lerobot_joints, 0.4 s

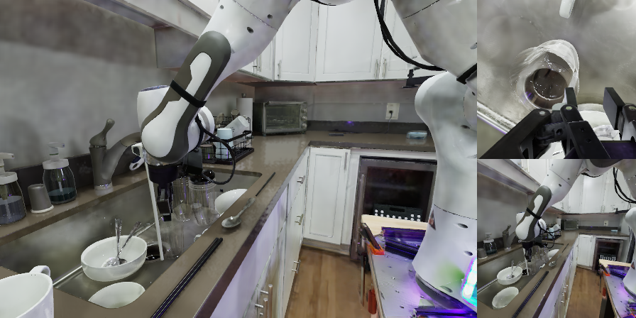R joints 27 38 -26 -108 9 148 -29, 657 7 -28, 10 -17 -98, -49 85 -19, 32. Camera 239 534 278, 35 -91 -23, -93 -36 0
{"j1.pos": 27.4, "j2.pos": 38.5, "j3.pos": -25.6, "j4.pos": -108.0, "j5.pos": 8.8, "j6.pos": 148.4, "j7.pos": -28.7, "grip.pos": 36}

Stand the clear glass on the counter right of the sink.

{"j1.pos": 24.9, "j2.pos": 43.8, "j3.pos": -23.7, "j4.pos": -105.0, "j5.pos": 9.8, "j6.pos": 150.9, "j7.pos": -29.3, "grip.pos": 36}
